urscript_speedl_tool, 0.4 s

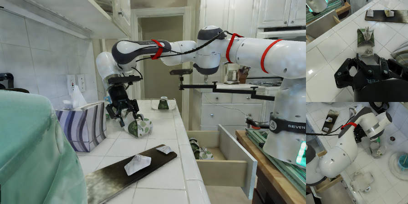R -104 216 590, 39 82 -42, -75 1 -66, 62. Camera 450, -1 21 98, 100 2 0

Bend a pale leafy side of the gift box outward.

speedl(in_tool([0.000, 0.001, -0.001, 0.00, -0.01, 0.00]), a=5)
rq_move(121)
